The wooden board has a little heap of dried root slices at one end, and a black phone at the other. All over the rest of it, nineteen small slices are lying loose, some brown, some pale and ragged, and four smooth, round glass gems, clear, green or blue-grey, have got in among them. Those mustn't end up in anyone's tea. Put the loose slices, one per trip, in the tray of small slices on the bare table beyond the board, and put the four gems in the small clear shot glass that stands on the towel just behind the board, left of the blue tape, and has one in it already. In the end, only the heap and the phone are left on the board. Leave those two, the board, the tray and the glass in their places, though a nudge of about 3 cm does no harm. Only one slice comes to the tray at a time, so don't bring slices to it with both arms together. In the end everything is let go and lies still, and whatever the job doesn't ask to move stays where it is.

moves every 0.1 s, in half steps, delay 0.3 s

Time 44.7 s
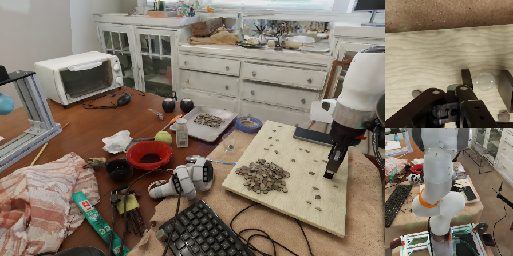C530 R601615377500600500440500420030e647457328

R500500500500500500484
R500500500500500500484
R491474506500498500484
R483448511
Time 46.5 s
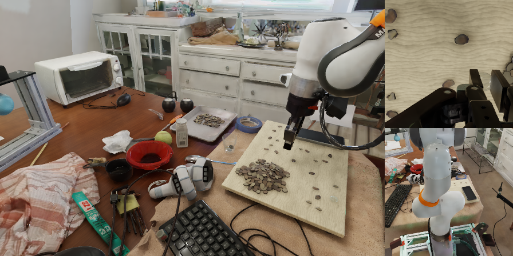C530 R572601394497600503443501418016e637459331

R417504547494496494490
R417506547494498494490
R417506547494498494490
R416506548494498494490
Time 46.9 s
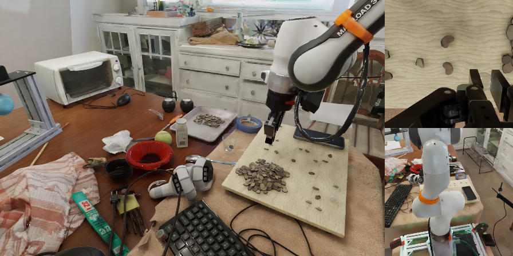C530 R561601401498600503444501417016e628463335

R420506544493496496490
R429506539493496496490
R440506533493498496490
R462506521493500496490
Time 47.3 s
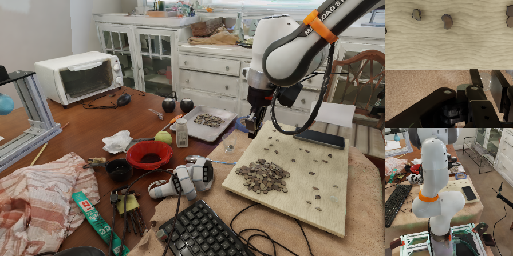C530 R549601409498600503445501416016e620467340

R470506518493500496490
R476504512493500496490
R477502511494500497490
R480502511494500497490
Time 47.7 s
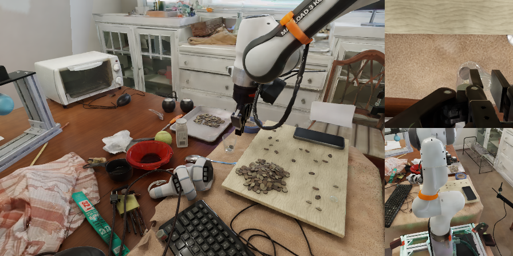C530 R540602414499600503447501415016e613472343

R483502508494500497490
R484502507493500496490
R486502505493500496490
R486502505492500497490
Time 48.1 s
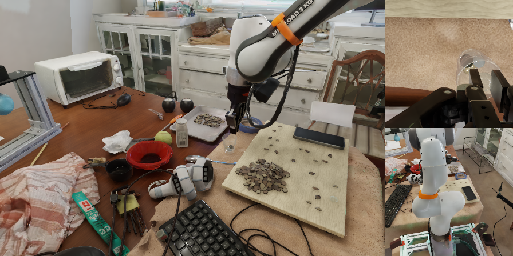C530 R536602416499600503447502415016e611474344

R491502503493500498490
R497502500493500498490
R503502497493502498490
R504500496494502497490
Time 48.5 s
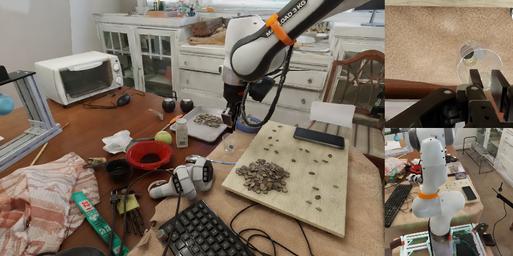C530 R533602417499600503448502415016e609476345

R504500496494502497490
R504500496494500497490
R504500496494500497490
hold
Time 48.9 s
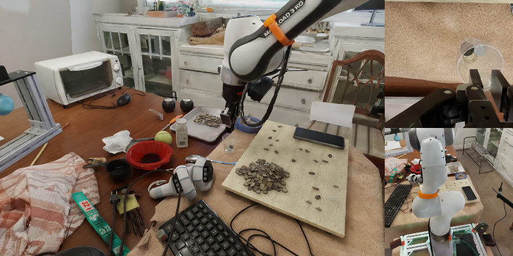C530 R533602418499600503448502415016e609476345

hold
hold
hold
hold
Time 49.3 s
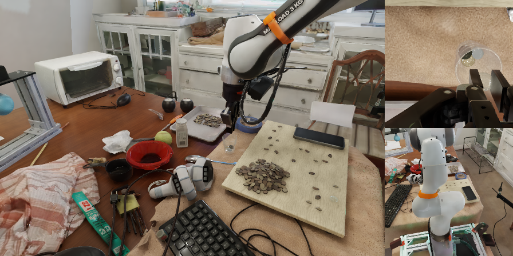C530 R533602417500600500447500415016e609476346

hold
R501510501
R501520501
R501526501
R499528501
R496522504
R493520507
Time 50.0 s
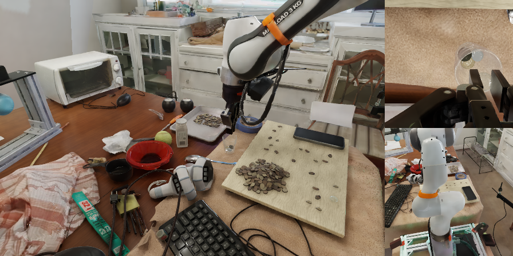C530 R534603417501600499448500415016e608477347

R491520508
R491516508503502506490
R490514507503502506490
R490510507503502506490
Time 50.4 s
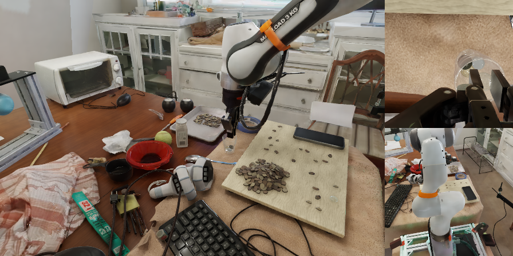C530 R534606416503600498448500415016e607478347

R490506507503500506514
R490504507504500504500
R493504507504500504500
R493504507504502504496
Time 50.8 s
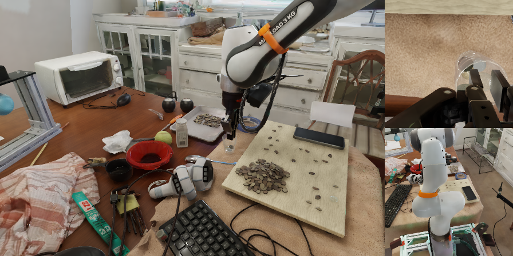C530 R534608416502600498447500415016e606479348

R493504507504502504490
R496504504504502504492
hold
hold
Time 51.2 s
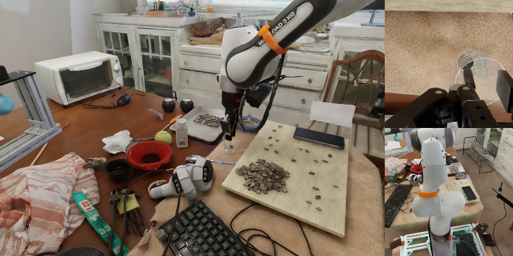C530 R534608417502600499448500415024e606479348

R504500496
R504498496
R504498496
R503496497
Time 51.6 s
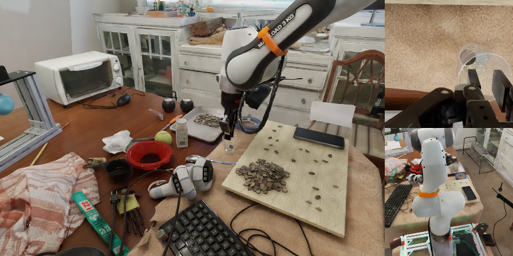C530 R533609418500600500447500415020e606480348

R503496497
R500494497
R500494497
R513474485
R526454472
R544452451
R560458436499504499500
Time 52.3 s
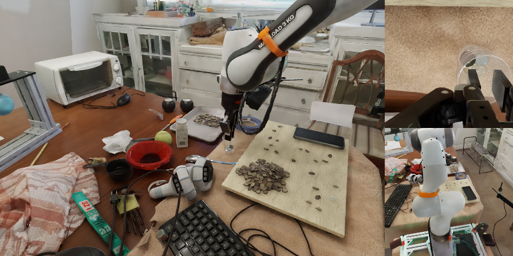C530 R533609418500600500447500415020e606479348

R570472426500504497511
R576484423501504499511
R579490423503502497509
R580492425
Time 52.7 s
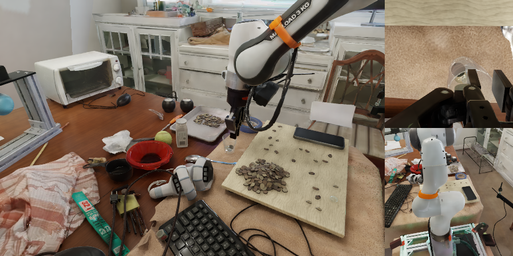C530 R538604412499600499446499416021e611474344

R579492426
R576490429504502499500
R574488430
R573488429
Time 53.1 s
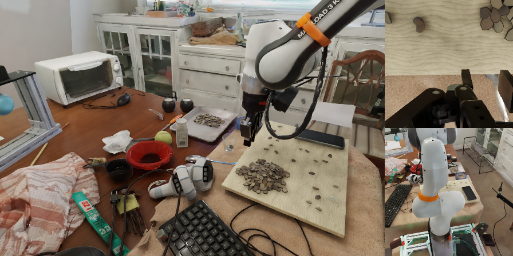C530 R548604400500600498445498417031e619467339

R572486430503502500500
R572486430
R570486432
R569486433504502501500
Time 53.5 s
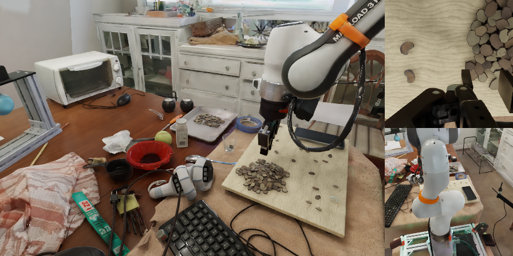C530 R558604390500600498444499417031e627462334

R567486432
R567484432
R564484431504502501500
R562484431
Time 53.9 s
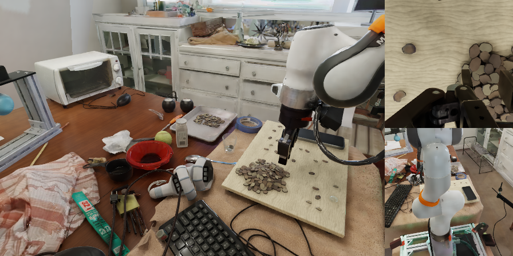C530 R568604379501600498443499418031e636459329

R562482431504502501500
R560482433
R540482455
R536488462506502503500
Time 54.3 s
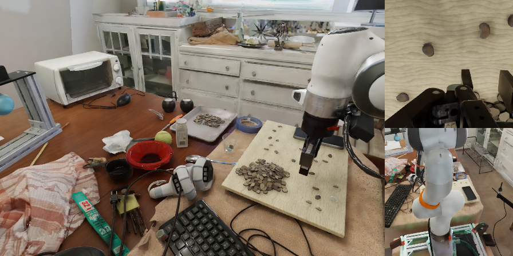C530 R579604368501600498442499419031e647457323

R531494469506502503500
R531500472506502503500
R521498485
R514502495
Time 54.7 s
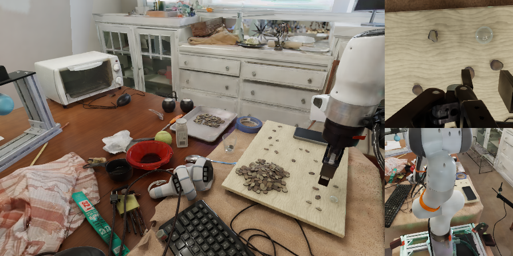C530 R586604359501600498441499419031e656456318

R507506502
R504510504
R508514503
R513520502
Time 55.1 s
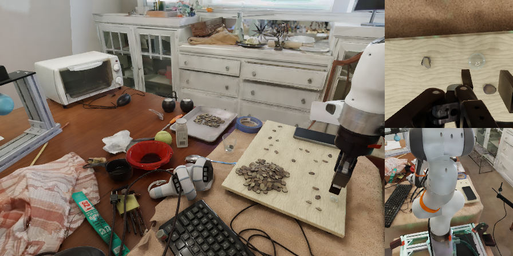C530 R590606354500600498441498419031e660456316

R517524497501502496500
R521530493502502493500
R523532492499502493500
R521528490499500493500
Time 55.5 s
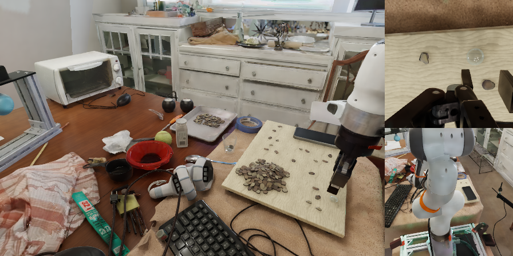C530 R589606354497600500440498420031e660456316

R519524490500500494500
R514520492
R513516493e483500508
R513514493e477498497
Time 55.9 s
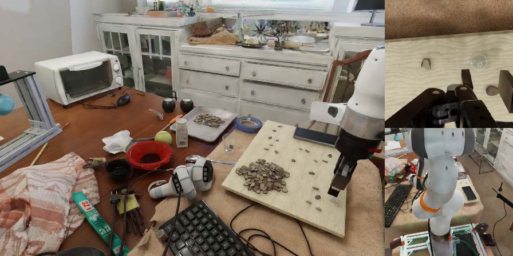C530 R590608354498600500440499420031e660456319

R513512493e473498490
R513512496e473496487
R510508499e475496486
R507504502e478498483
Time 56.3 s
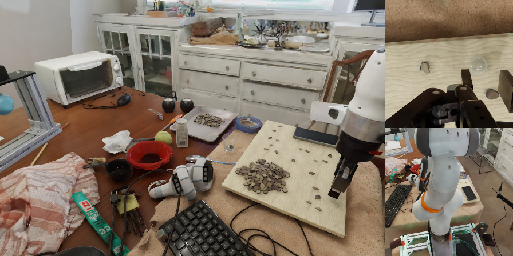C530 R591609354498600500439499420031e661457322

Re482498481
R499496504e486498480
R496494504e488498479
R496494504e489498477
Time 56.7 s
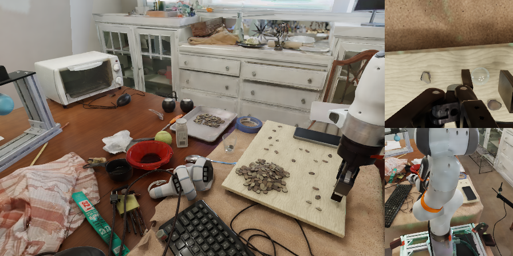C530 R592611353500600500440500420031e659456323

R496494504e489498477
R496494504e489498477
R496494504e489498477
R496494504e489498477
R496494504e489498477
R496500504
R496506504
R496508504
R493512504
R493518504
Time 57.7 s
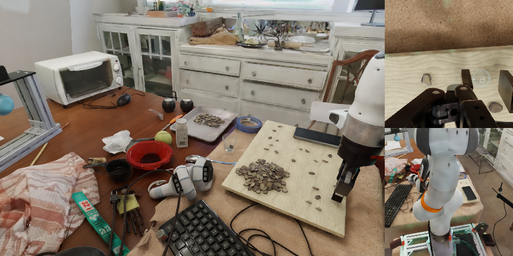C530 R593611353501600500440501420031e659457324

R494518506
R496516504
R497512506
R494508506
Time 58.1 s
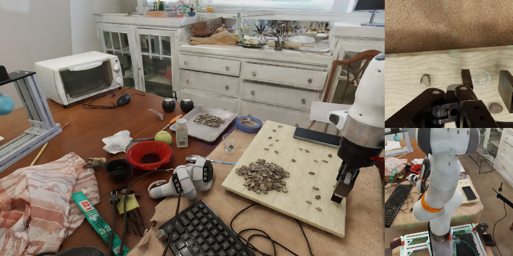C530 R593612353500600500440500420031e658457325

R494504506
R493504507
R494504506
R496502504
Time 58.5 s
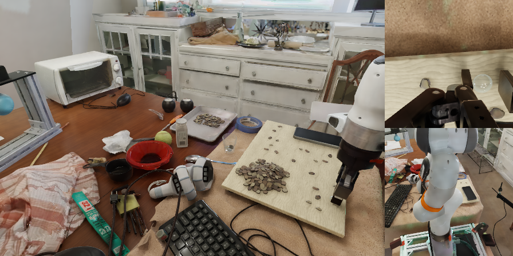C530 R593613353500600500440500420031e656457326

R497502503
hold
hold
hold
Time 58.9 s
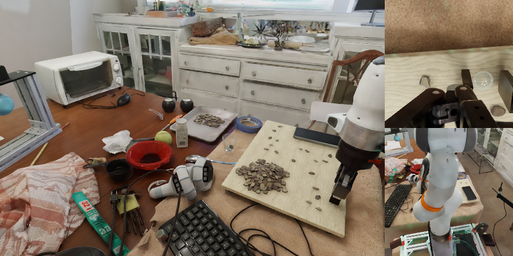C530 R592614353500600500440500420031e655457326

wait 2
R501500499
R500502500
R500502500499500501469
R501504499497500500469
R501504499497500500472
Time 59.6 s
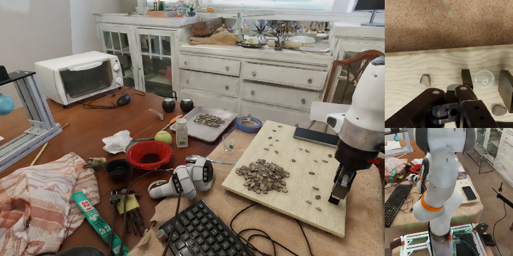C530 R592614354500600501440501420031e654457326

R501502499499498499481
R503502500500496500483
R503502500500496500483
R503502500500496500483
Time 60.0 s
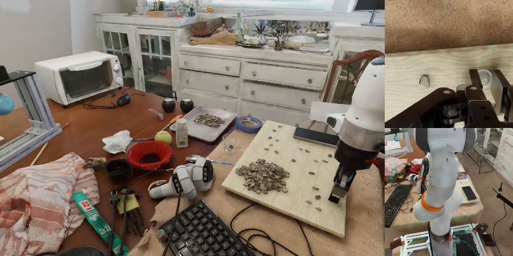C530 R592614353500600500439500421017e654457326

hold
hold
hold
hold
hold
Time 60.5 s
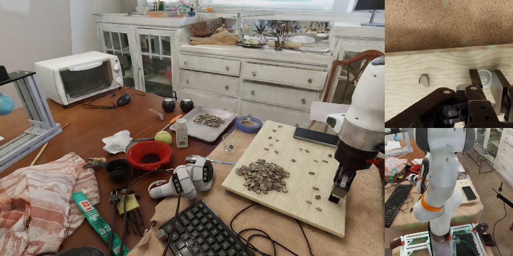C530 R592614353500600500440500420017e654457326

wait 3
R497476511
R490450521
R480434542
R470422558500498500490
R474434545
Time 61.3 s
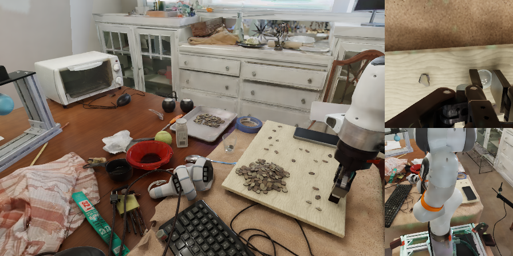C530 R592614354500600500440500420017e654457326

R486452528
R496470510
R501480501
R503482500
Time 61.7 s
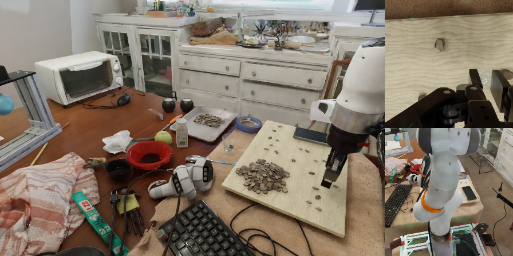C530 R588607361499600501441501419017e659457325

R503482500
R501482499
R501486499
R500490497
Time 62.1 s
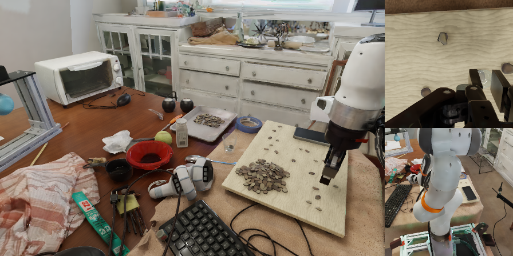C530 R588606361500600501441501419017e661457325

R500496497
hold
R500504497
R500506497
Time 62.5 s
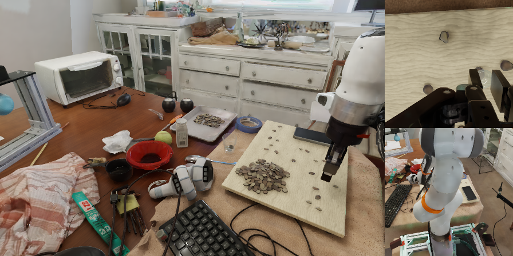C530 R588603362500600500441500419017e664457325

R500506497
R500506497
R500506497
R500506500
R500504500
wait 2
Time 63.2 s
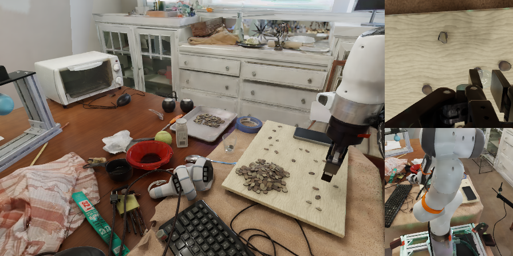C530 R588603361500600500441500419017e664457325

hold
R497500503
R497500503
R483496528
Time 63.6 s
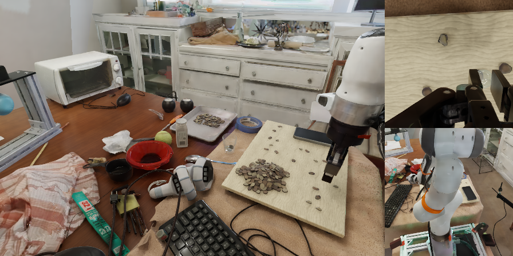C530 R588604361500600500441500419017e664457325

R468492553
R455492577
R449494591501496499490
R449500597503494497490
R449504597501494496490
R449506597503494494490
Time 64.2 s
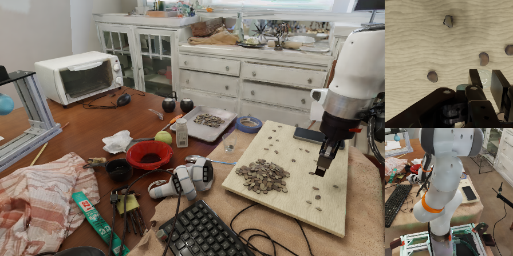C530 R584602367498600499440498420017e660457326

R449506597503494494490
R447506594503494494490
R445506590502494493490
R438506583502494493490
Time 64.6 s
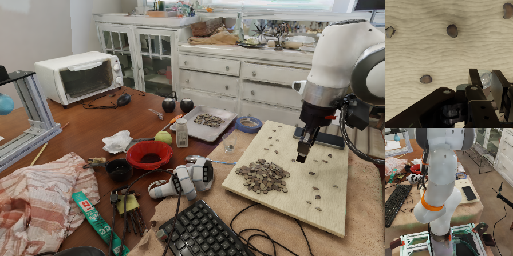C530 R577602379497600499441498419017e649457329

R434506578500494492490
R428504570500492492490
R423506564499492493490
R420506561499494493490
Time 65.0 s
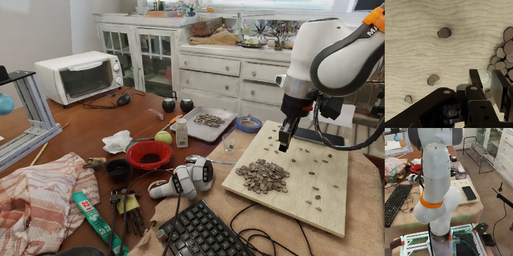C530 R568601392497600500442498419017e635460330

R420508561497494494490
R421508563497494494490
R424508563497496494490
R447508546497496494490
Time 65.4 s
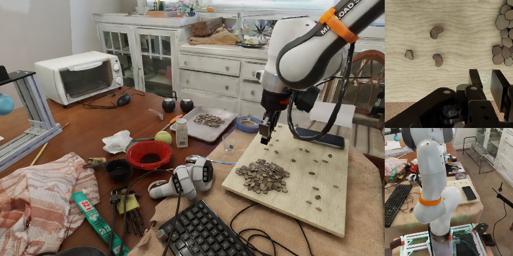C530 R557601401498600501444500417017e622464331

R451508542496496496490
R454508536496496496490
R456504535494496497490
R469504528494498497490
